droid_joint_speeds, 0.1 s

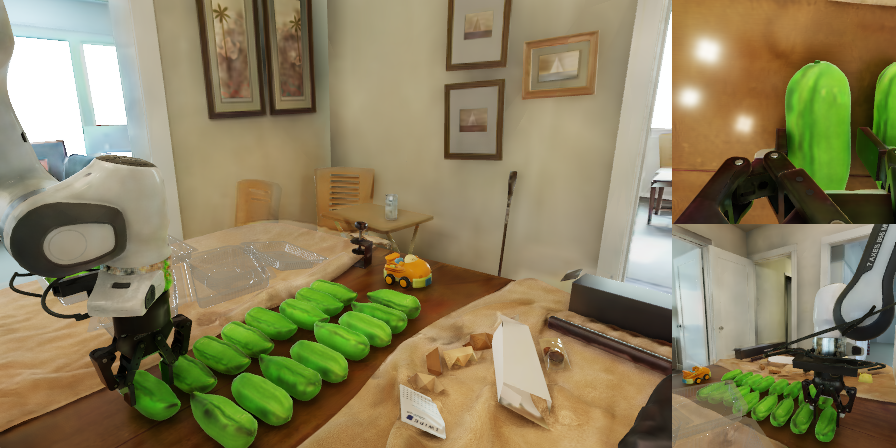R joints 34 5 -10 -160 20 164 85, 348 152 34, -3 10 -99, 98 18 -1, 56. Camera 201 -448 435, 64 72 -27, 75 -66 -2

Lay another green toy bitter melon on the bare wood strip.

[0.00, 0.00, 0.00, 0.00, 0.00, 0.00, 0.00, 0.36]
